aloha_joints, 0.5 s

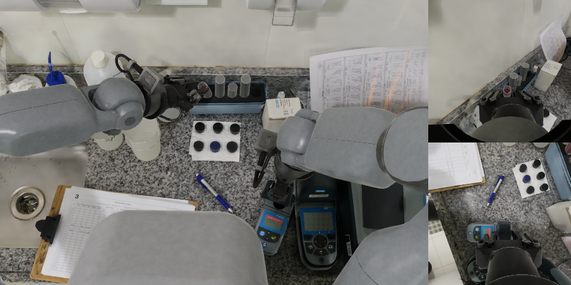R joints 83 70 -143 121 97 -21 -20, 362 -202 84, 3 6 -100, 95 -32 1, 39. L joints 143 58 -90 -95 -103 16 -16, 601 -36 118, 55 -53 -65, -69 -72 0, 24. Camera -6 -72 1183, 40 1 -92, 2 -100 0
[2.488, 1.006, -1.578, -1.660, -1.804, 0.276, -0.274, 0.27, 1.451, 1.220, -2.494, 2.104, 1.702, -0.367, -0.341, 0.44]

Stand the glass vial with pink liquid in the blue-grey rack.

[2.466, 1.070, -1.585, -1.588, -1.870, 0.388, -0.262, 0.15, 1.386, 1.217, -2.506, 2.114, 1.705, -0.347, -0.271, 0.32]
